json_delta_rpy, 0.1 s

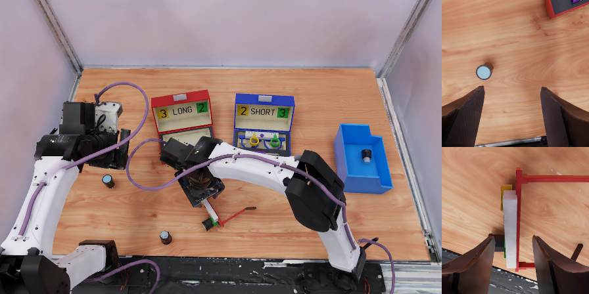R 189 59 73, 19 11 -98, 55 -83 1, 44. L 253 297 172, 55 -10 -83, -16 -99 1, 62. Camera -184 -10 942, 53 3 -85, 3 -100 -2

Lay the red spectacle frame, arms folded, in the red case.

{"right": {"position": {"x": -3.4, "y": -4.5, "z": -1.3}, "rotation": {"roll": -0.6, "pitch": 0.2, "yaw": 0.1}, "grip": 0.43}}
